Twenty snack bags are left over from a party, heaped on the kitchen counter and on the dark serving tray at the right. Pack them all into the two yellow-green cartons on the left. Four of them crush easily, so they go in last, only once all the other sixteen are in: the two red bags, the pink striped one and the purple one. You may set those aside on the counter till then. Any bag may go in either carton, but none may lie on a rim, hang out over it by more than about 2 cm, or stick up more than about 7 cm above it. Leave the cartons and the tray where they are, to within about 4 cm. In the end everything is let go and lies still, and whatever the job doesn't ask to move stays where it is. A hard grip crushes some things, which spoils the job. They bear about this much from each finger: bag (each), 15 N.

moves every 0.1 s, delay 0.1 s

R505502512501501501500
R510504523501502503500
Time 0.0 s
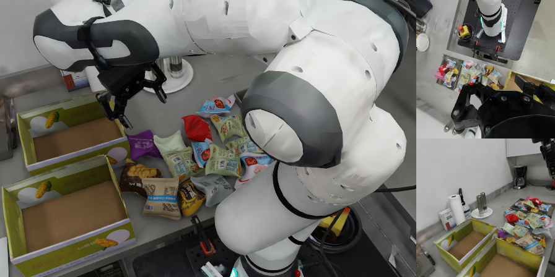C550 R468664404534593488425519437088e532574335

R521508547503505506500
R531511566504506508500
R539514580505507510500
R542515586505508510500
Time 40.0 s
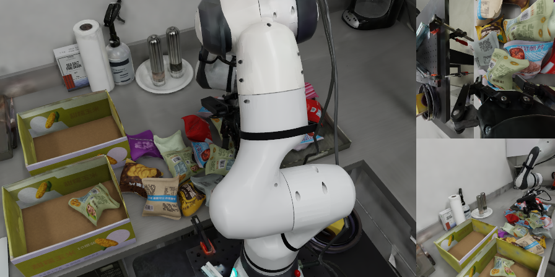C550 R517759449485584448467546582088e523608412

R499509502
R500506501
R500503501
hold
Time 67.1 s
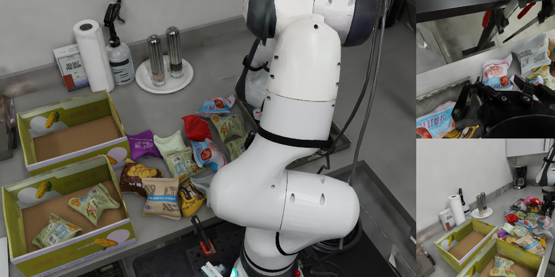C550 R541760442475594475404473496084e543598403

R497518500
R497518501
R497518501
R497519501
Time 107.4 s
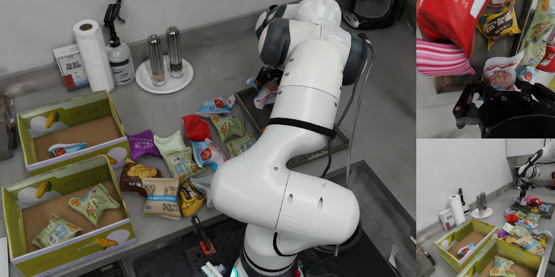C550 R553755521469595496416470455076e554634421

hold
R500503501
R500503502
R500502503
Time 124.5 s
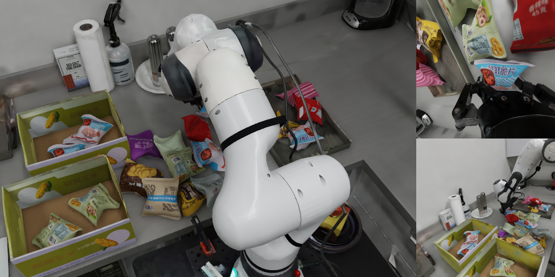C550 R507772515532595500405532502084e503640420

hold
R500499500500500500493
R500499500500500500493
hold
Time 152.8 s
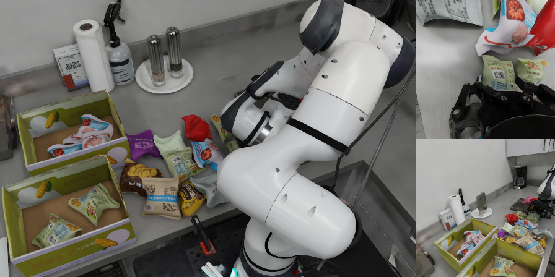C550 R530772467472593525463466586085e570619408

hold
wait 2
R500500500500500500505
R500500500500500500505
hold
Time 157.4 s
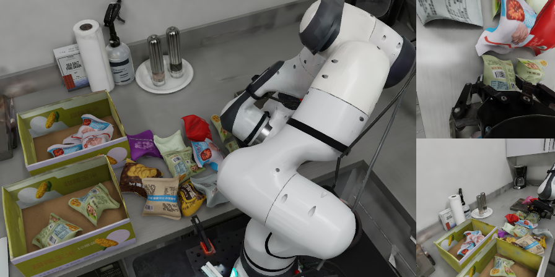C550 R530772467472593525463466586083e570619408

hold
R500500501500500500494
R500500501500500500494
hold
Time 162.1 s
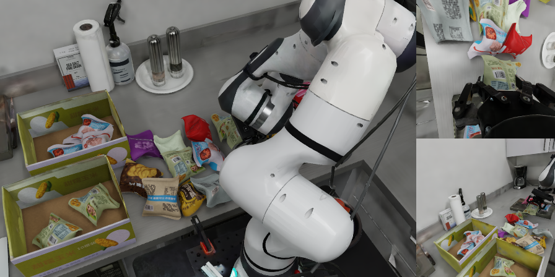C550 R525749469470592526464464586080e564600397

R421457492499487497500
R415466491499484496500
R413474492500483496500
R413479495500483496500
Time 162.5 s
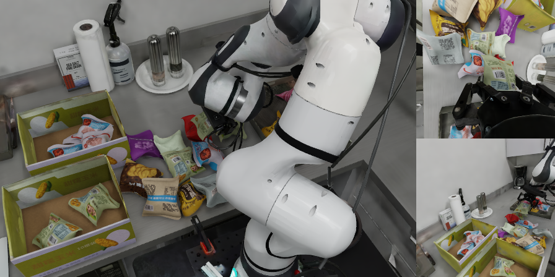C550 R499738468466592521453464581080e550593396

R414481499500483497500
R414482503501483497500
R414482506501483497500
R414483506501482497500
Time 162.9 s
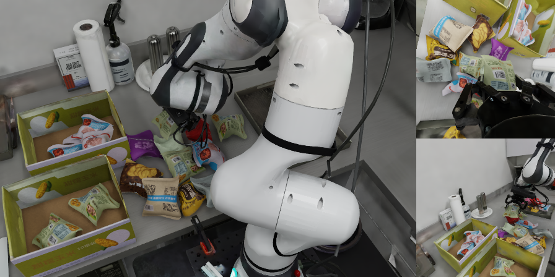C550 R469734466463592514439465571080e534591397

R413484507501482497500
R412486507501482498500
R410489508501482498500
R409492509501481498500
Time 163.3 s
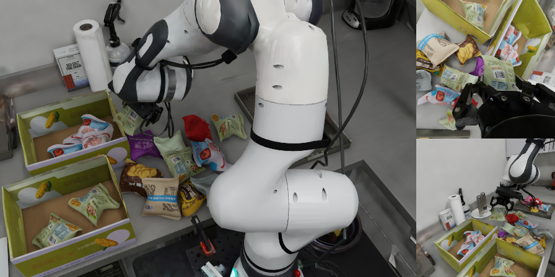C550 R441727465462592508427465558080e520593397

R408495510501481498500
R407503511501482499500
R406510513501482499500
R413524515501487499500
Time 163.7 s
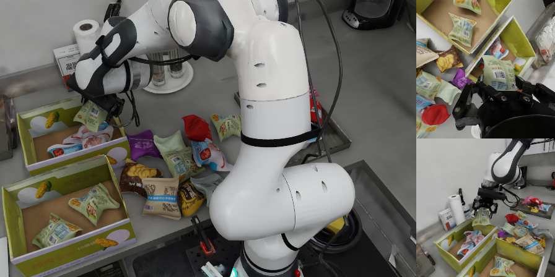C550 R413723465462592501417465543080e508599400

R419535517501492498500
R429550518501496498500
R436559518501498498500
R447568518
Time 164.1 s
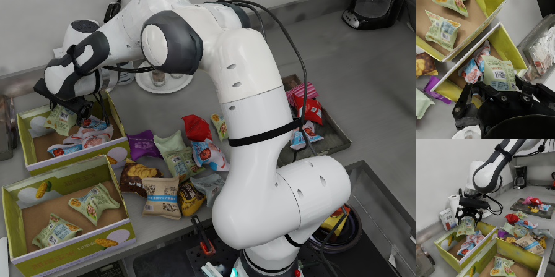C550 R390731466461592496413465536080e495614405

R455573519
R467571519
R475568518503499498500
R483547515503499498508
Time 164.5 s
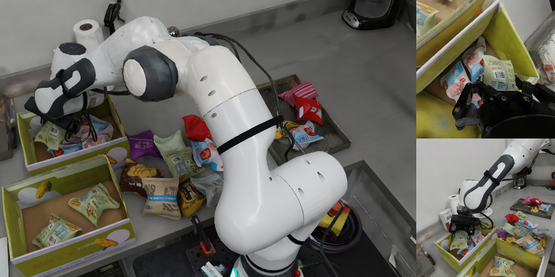C550 R378750468462592495413466536080e485633408

R489527512503499498508
R493511510503498498506
R496502508503498498500
R498501506503498498500
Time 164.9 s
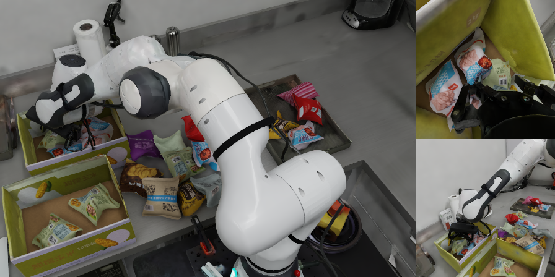C550 R375759470461592496414465537088e481645409

R500503503503498498500
R500504501502498498500
R501505500
R501503501
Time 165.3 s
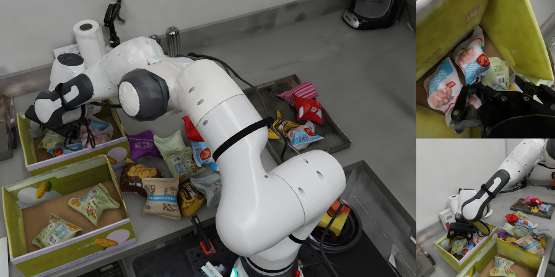C550 R374759471462593497413466535088e481645408

hold
hold
hold
hold
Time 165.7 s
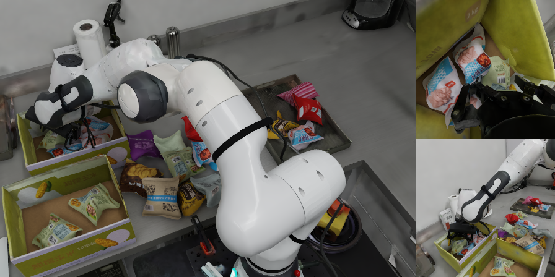C550 R374759472463593497412466534088e480645408

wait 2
R506487499
R511475500
R527452502
R543433501
R565427501497503497500
R582428499495505495500
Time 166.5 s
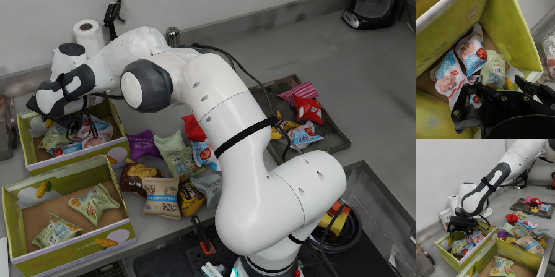C550 R379749476463593499413465535088e484637409

R598445497492510491500
R607461495489515488500
R610481495488519486500
R609494498488521486500
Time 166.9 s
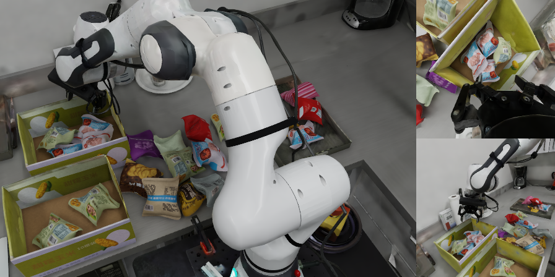C550 R404734482471596497415475546088e496618409

R605503500488522486500
R601507501488522486500
R598508503489522487500
R595508505489522487500
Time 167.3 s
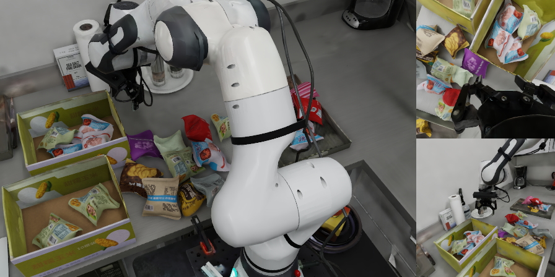C550 R437736486486598491424495565088e504610408

R594508506489522488500
R592508507489522488500
R590508509489522488500
R588508511489522488500
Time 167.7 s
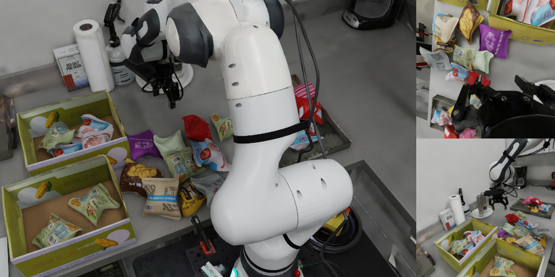C550 R469740490498598482441514580088e510610410

R586513515489522488500
R585518518490522487500
R580527519493516491500
R576533520495510495500
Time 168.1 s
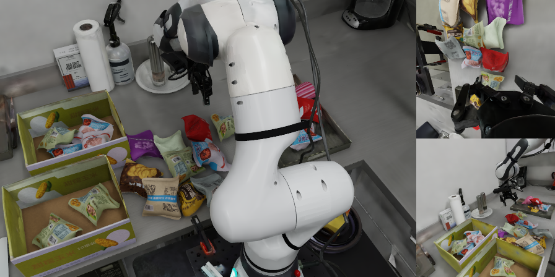C550 R499742494506595471463530588088e515614414

R555536516497505498500
R537536512
R515526507
R502516505500497502500
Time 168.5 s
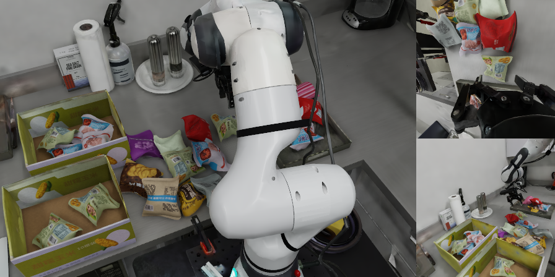C550 R518751498508594467473534590088e520622419

R496508504500496502500
R495503503501496502500
R495502502501497502500
R496503501500497502500
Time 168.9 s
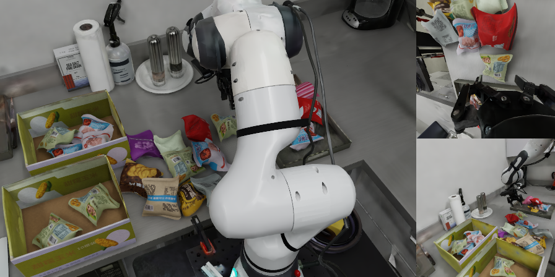C550 R519753498508594467472534590088e520624420

R496503500500497502500
R497503500
R498503501
R499502501
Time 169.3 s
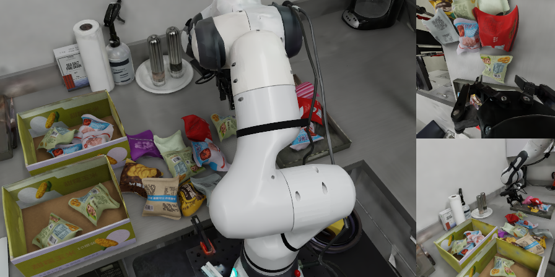C550 R518754498508594467470534589088e520624420

R499501502
R500501502
hold
hold
hold
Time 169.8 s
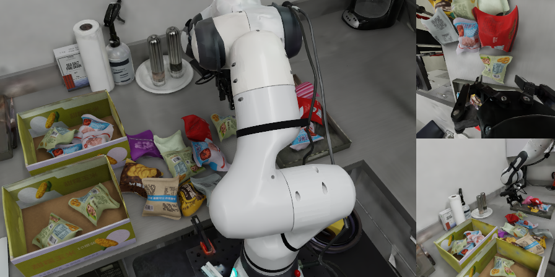C550 R518754499508594467469534589088e520625421

hold
hold
hold
hold
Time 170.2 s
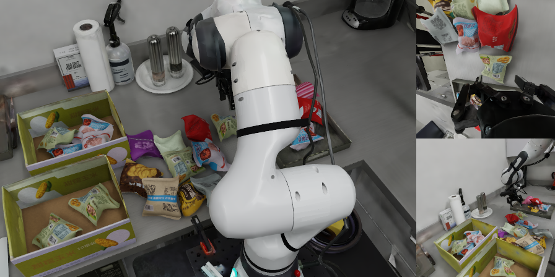C550 R518754499508594467469534589088e521625421

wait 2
R500503499
R500506498500501500500
R500508497
R500510497500502500500
R501510496
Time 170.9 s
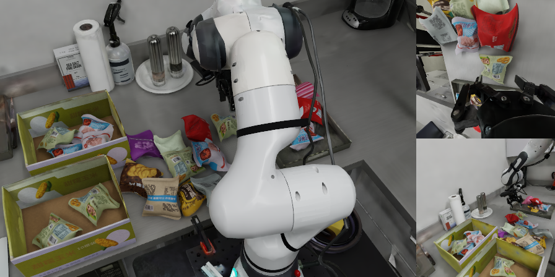C550 R518756499508594467469534589088e521626421

R501510496
R500509496500503501500
R500509496500503501500
R500509496500503500500
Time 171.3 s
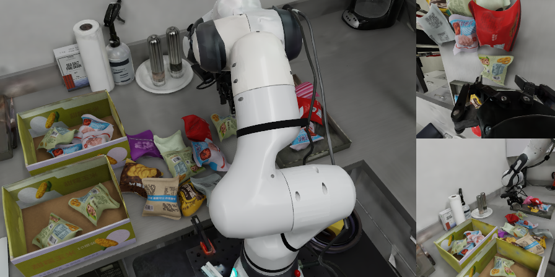C550 R518759498507594467470534589088e521627422

R500507496
R499507495
R499507495
R499508494
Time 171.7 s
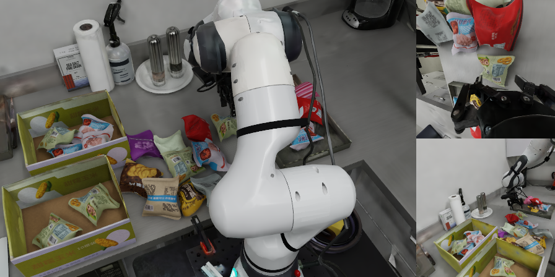C550 R519761497507594467470534589088e521628422

R499509494
R499509493
R499509493
R500509493
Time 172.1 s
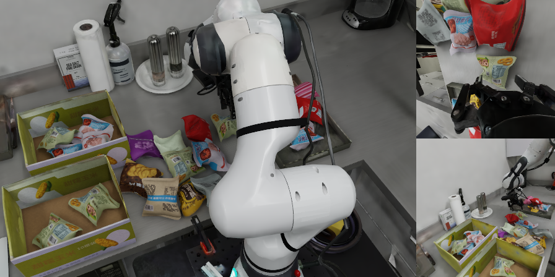C550 R519764497507594467470533589088e521630422

R500509492
R500509492
R500509492
R500508492
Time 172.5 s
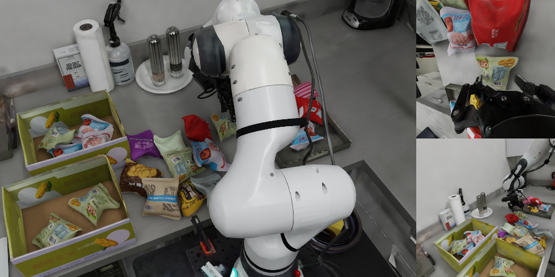C550 R519767496507594467470533589088e521631423

R500508492
R500508492
R500508492
R500509492
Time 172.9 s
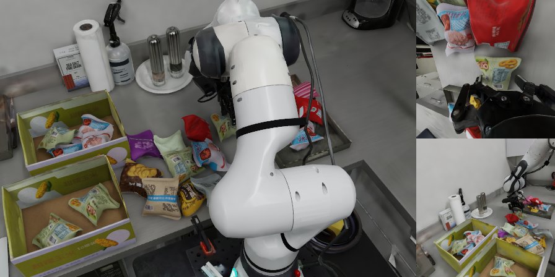C550 R519770495507594467470534589088e521632423

R499509492
R499507494
R499505495
R499503495
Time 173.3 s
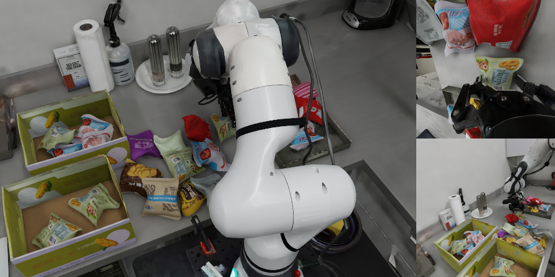C550 R519771494507594467470534589088e521633423

R499502496
R499502496
R499502496
R499501497
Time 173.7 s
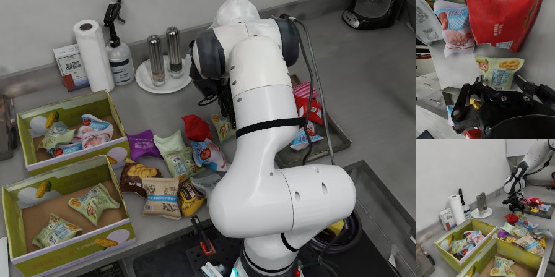C550 R519772494507594467470534589088e521633423

R499500498
R499499499
R499498499
R499497499
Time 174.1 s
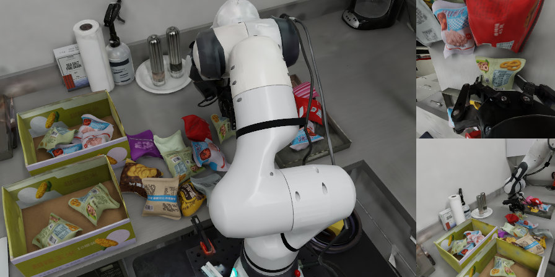C550 R519773493506594467472534590088e521633423

R499497499
R499497499
R499497500
R499498500
R500498500
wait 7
R501499500500500500495
R501500500500500500495
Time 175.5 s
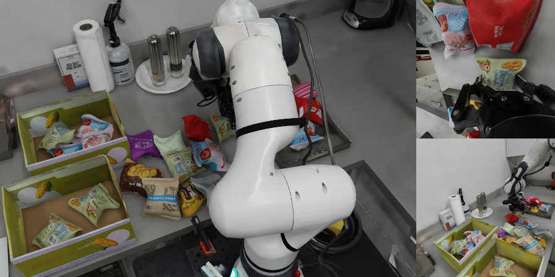C550 R519772493506594467472533590087e521632423

hold
hold
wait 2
R501500500500500500505
R501500500500500500505
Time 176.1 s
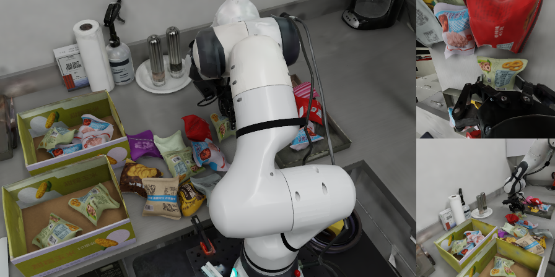C550 R519772493506594467472533590083e521632423

hold
hold
R500500500500500500494
R500501500500500500494
